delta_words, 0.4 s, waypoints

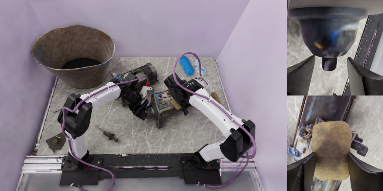R 219 773 448, 38 77 51, 65 16 -74, 52. L 17 851 394, 69 69 -23, 29 -55 -78, 56. Camera 960, 3 86 52, 100 -3 0

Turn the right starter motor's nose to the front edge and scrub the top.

R right 5 up 45 tipaway 1 ccw 11 close 18 L right 3 down 3 away 2 tipaway 1 ccw 1 tipleft 1 close 3
